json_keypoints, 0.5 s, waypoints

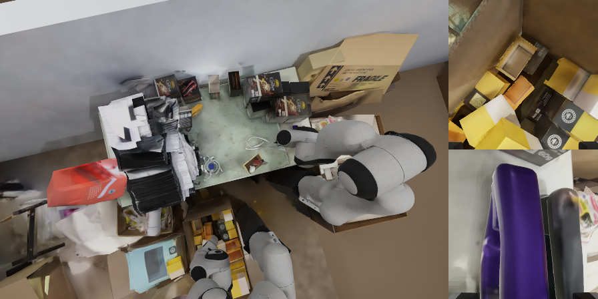R 238 -359 44, -36 -42 -84, -54 -64 55, 62. L 213 450 -22, -1 0 -100, 5 -100 0, 74. Camera 448 41 1137, 6 -7 -100, -74 -68 1
{"right": {"points": [280.8, -308.9, 143.8, 260.1, -333.0, 21.0, 215.9, -385.1, 66.0]}, "left": {"points": [213.9, 449.2, 97.9, 215.6, 402.7, -22.2, 210.7, 496.4, -21.9]}}

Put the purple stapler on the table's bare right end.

{"right": {"points": [296.0, -296.3, 209.9, 275.6, -320.1, 87.0, 231.0, -372.6, 132.2]}, "left": {"points": [213.8, 449.2, 97.9, 215.5, 402.8, -22.2, 210.8, 496.4, -21.9]}}
